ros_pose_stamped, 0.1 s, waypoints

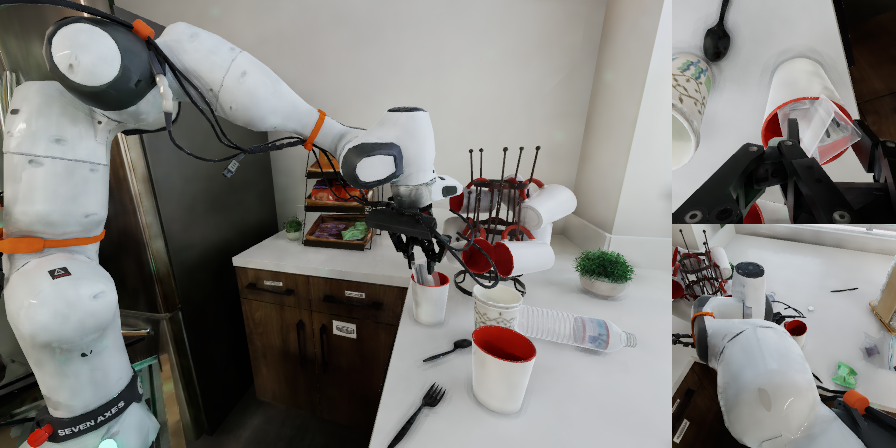R 622 -201 154, 25 5 -97, -19 98 0, 44. Camera 130 -565 426, 56 79 -27, 81 -59 -5
pose: {position: {x: 0.6220, y: -0.2008, z: 0.1536}, orientation: {x: -0.093, y: 0.987, z: 0.015, w: 0.128}}
gripper: {position: 0.0437}

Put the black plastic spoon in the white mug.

pose: {position: {x: 0.6082, y: -0.2073, z: 0.1966}, orientation: {x: -0.093, y: 0.987, z: 0.013, w: 0.128}}
gripper: {position: 0.0439}
